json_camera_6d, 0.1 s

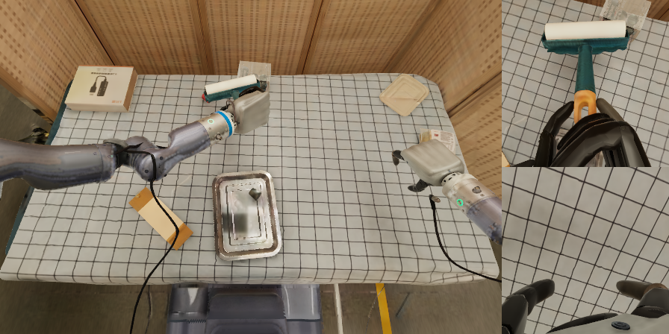R 390 20 630, -2 39 92, -30 -88 37, 59, tips -5 88 127, -15 135 142, -25 79 102, -36 78 79, -53 79 71. L -18 -155 647, -15 3 99, 96 -23 15, 28, tips 33 93 114, 60 117 133, 54 77 86, 61 79 67, 72 81 52. Camera 732, 2 -40 -92
{"right": {"position": [0.390, 0.020, 0.630], "rotation": [-0.953, 0.270, -0.136, -0.302, -0.881, 0.365], "gripper": 0.059, "thumb": [-0.005, 0.088, 0.127], "index": [-0.015, 0.135, 0.142], "middle": [-0.025, 0.079, 0.102], "ring": [-0.036, 0.078, 0.079], "little": [-0.053, 0.079, 0.071]}, "left": {"position": [-0.018, -0.155, 0.647], "rotation": [-0.234, -0.972, -0.008, 0.960, -0.233, 0.153], "gripper": 0.028, "thumb": [0.033, 0.093, 0.114], "index": [0.060, 0.117, 0.133], "middle": [0.054, 0.077, 0.086], "ring": [0.061, 0.079, 0.067], "little": [0.072, 0.081, 0.052]}}

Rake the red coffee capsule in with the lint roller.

{"right": {"position": [0.390, 0.020, 0.630], "rotation": [-0.953, 0.270, -0.135, -0.301, -0.881, 0.366], "gripper": 0.065, "thumb": [-0.005, 0.088, 0.127], "index": [-0.015, 0.134, 0.142], "middle": [-0.025, 0.079, 0.102], "ring": [-0.036, 0.078, 0.079], "little": [-0.053, 0.079, 0.071]}, "left": {"position": [-0.019, -0.157, 0.646], "rotation": [-0.235, -0.972, -0.017, 0.960, -0.235, 0.153], "gripper": 0.019, "thumb": [0.033, 0.092, 0.114], "index": [0.060, 0.117, 0.133], "middle": [0.054, 0.077, 0.086], "ring": [0.061, 0.079, 0.067], "little": [0.072, 0.081, 0.052]}}
